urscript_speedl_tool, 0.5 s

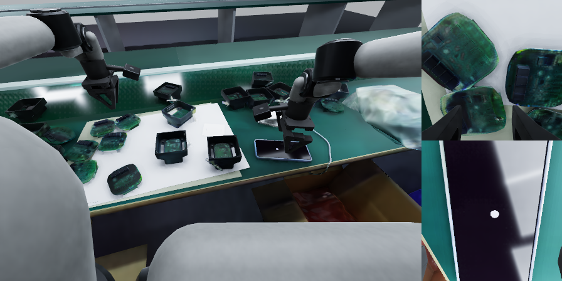R 218 359 355, 0 100 -1, 9 1 100, 89. L -311 299 460, 0 100 0, 18 0 -98, 34. Base. Camera 418, -1 72 70, 100 1 0

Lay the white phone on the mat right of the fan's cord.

speedl(in_tool([-0.008, 0.006, 0.031, -0.04, 0.00, -0.01]), a=5) # right
rq_move(0) # right
speedl(in_tool([0.000, 0.000, 0.000, 0.00, 0.00, 0.00]), a=5) # left
rq_move(158) # left
set_base([0.000, 0.000, 0.000])
